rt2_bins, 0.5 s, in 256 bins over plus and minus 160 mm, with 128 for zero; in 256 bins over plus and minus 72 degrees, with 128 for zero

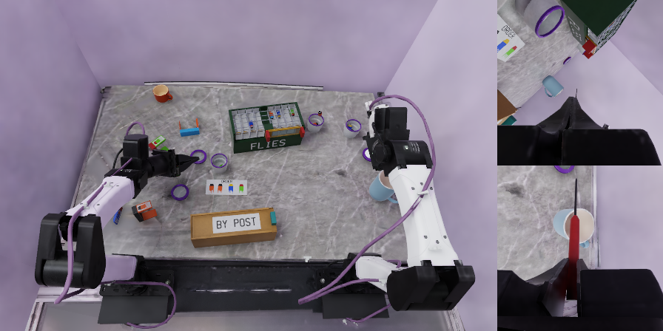R 270 -378 254, 56 -38 -74, -1 -89 45, 12. L 332 158 161, 59 -59 -55, 71 6 70, 0. Camera -164 16 965, 51 -3 -86, -1 -100 2

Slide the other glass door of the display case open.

0 106 122 127 115 140 136 255 128 128 128 128 128 128 255
